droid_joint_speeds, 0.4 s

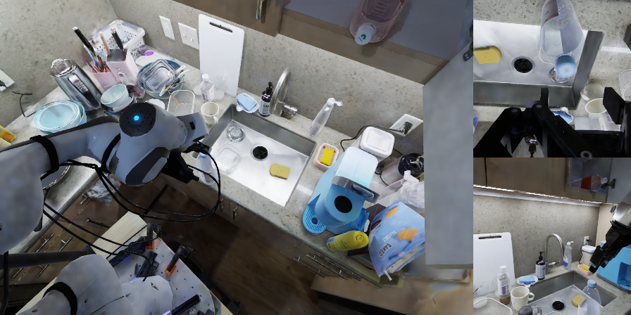R joints -13 -28 38 -154 28 152 -12, 450 175 320, 38 10 -92, -26 97 0, 62. Camera 247 -162 971, 35 29 -89, 64 -77 1

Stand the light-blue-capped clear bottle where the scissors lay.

[-0.03, -0.01, 0.03, 0.00, 0.03, 0.00, -0.03, 0.30]
